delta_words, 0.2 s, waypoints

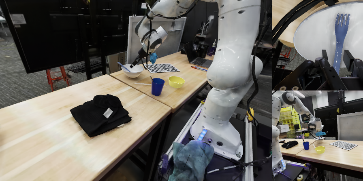R -3 383 994, -56 81 19, -27 4 -96, 35. Camera 470, 4 52 85, 100 -7 0

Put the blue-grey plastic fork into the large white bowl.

R right 45 up 55 near 30 tipnear 2 ccw 1 open 41
